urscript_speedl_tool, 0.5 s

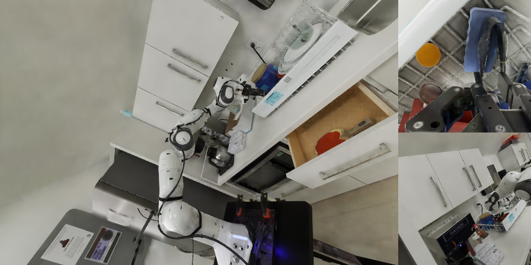R 74 441 1075, 22 96 14, -28 -8 96, 27. Camera 544, -31 16 94, 45 89 0

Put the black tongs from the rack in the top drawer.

speedl(in_tool([0.006, -0.003, 0.067, -0.01, -0.02, -0.01]), a=5)
rq_move(176)
